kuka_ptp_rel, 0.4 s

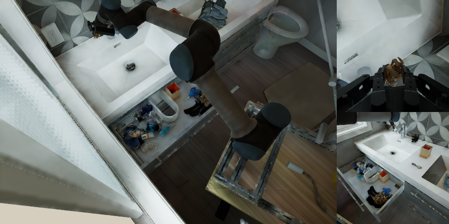R joints -174 -30 44 -135 -82 218, 935 273 127, 49 20 -85, 39 82 42, 30. Camera 4 596 983, 33 -31 -89, -65 -76 2

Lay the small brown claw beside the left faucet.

PTP_REL {A1 1.01, A2 8.39, A3 -11.43, A4 2.92, A5 -0.52, A6 0.88}
GRIP(20.0)
